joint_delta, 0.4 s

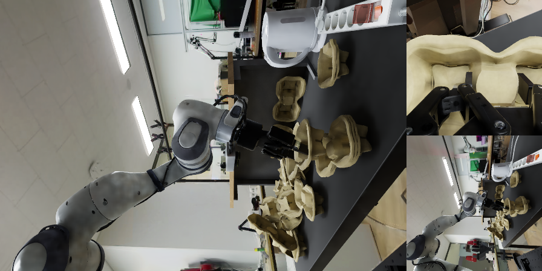R joints -8 13 -12 -134 6 125 -1, 387 -132 117, -35 17 -92, 42 91 1, 57. Camera -30 -588 298, 73 68 11, 7 9 -99

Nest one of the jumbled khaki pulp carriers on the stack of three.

R502491499498499511520460
